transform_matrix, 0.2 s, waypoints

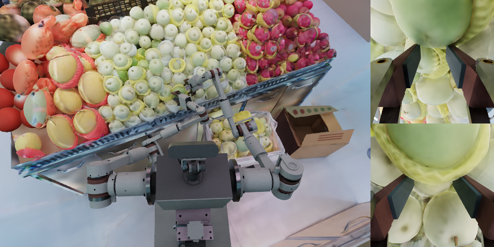R 687 10 1007, 34 37 -86, 75 44 49, 52. L 626 92 1023, 68 49 -54, -54 -15 -83, 34. Camera -199 24 2222, 46 0 -89, -3 -100 -2
right matrix: -0.563 0.751 0.344 0.687 0.816 0.442 0.372 0.010 0.127 0.490 -0.862 1.007; gripper: 0.052
left matrix: 0.491 -0.540 0.684 0.626 -0.856 -0.152 0.494 0.092 -0.163 -0.828 -0.537 1.023; gripper: 0.034

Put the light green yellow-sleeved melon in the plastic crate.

right matrix: -0.561 0.760 0.328 0.683 0.812 0.428 0.397 0.010 0.161 0.490 -0.857 1.021
left matrix: 0.472 -0.538 0.698 0.623 -0.871 -0.161 0.464 0.086 -0.137 -0.827 -0.545 1.037
